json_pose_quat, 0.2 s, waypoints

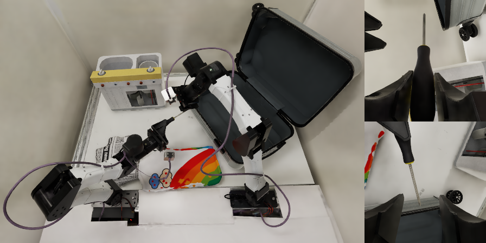R 333 7 269, -3 63 -78, 84 43 32, 50. L 280 82 194, 68 -72 -12, 2 18 -98, 27. Camera -174 -17 949, 53 2 -85, 1 -100 -2
{"right": {"position": [0.333, 0.007, 0.269], "rotation": [0.171, -0.449, -0.829, -0.287], "gripper": 0.050}, "left": {"position": [0.280, 0.082, 0.194], "rotation": [0.286, -0.226, 0.713, -0.599], "gripper": 0.027}}

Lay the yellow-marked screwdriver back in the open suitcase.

{"right": {"position": [0.313, 0.013, 0.245], "rotation": [0.202, -0.401, -0.859, -0.246]}, "left": {"position": [0.285, 0.072, 0.203], "rotation": [0.307, -0.172, 0.736, -0.578], "gripper": 0.000}}
